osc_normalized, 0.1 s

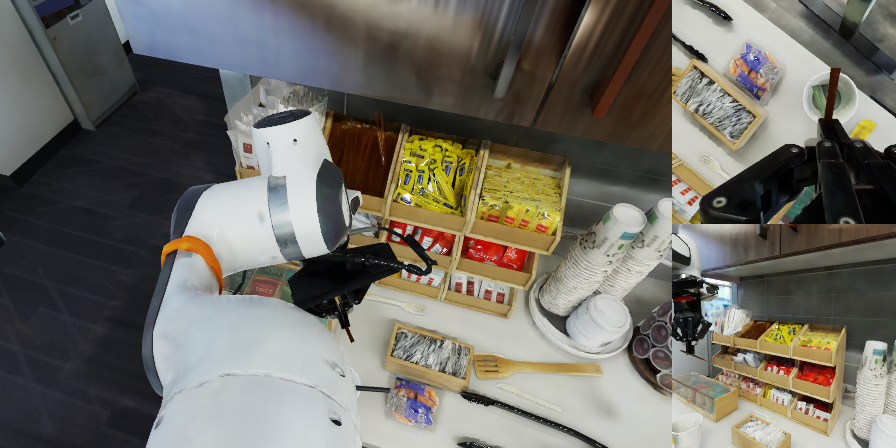R 436 117 323, -14 -29 -95, -64 76 -14, 5. Camera 128 22 947, 60 22 -77, 35 -94 1

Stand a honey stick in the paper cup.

[-0.056, -0.019, -0.051, -0.061, 0.094, 0.040, 1.00]
